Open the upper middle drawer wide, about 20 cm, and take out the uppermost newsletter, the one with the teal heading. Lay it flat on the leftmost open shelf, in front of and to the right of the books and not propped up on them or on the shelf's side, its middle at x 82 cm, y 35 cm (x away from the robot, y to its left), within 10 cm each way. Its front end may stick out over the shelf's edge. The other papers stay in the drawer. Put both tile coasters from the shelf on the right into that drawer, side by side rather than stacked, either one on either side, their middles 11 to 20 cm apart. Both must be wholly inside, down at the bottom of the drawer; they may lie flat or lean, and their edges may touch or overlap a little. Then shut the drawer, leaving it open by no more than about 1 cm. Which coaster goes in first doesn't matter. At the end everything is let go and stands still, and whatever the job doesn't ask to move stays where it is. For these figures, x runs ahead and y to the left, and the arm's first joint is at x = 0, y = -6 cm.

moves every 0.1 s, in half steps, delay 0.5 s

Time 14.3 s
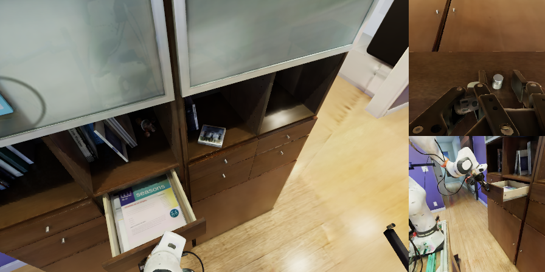C548 R464709301480588542410499457035e543604191

R503396542487504464492
R501430572488502466492
R502468584490502472495
R501494598489500474492
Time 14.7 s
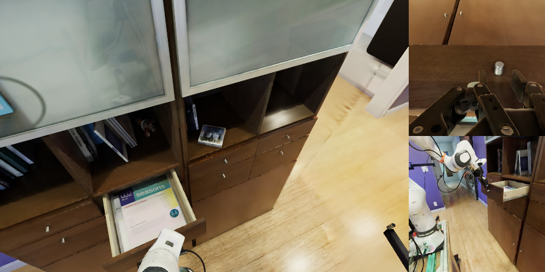C548 R467698299486590541409504459035e546605187

R500504605489500474492
R499504607489500474491
R494502581494498481500
R494500581495498483491
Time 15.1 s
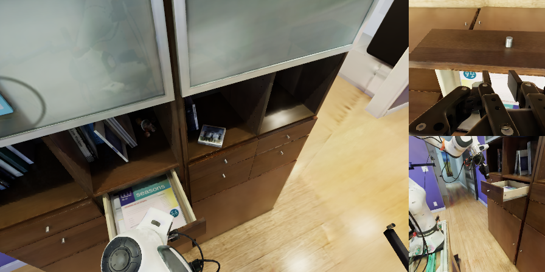C548 R469681303502593535409516462027e544604188

R496498582494498481491
R500494591493498479491
R495496574495498483500
R493502579493498483492
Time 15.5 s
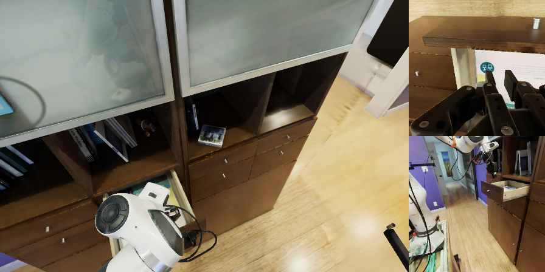C548 R472681317513594530410524463019e536604202

R495504585492498482492
R496504587494498481494
R496524582495498483500
R497544573493498483500
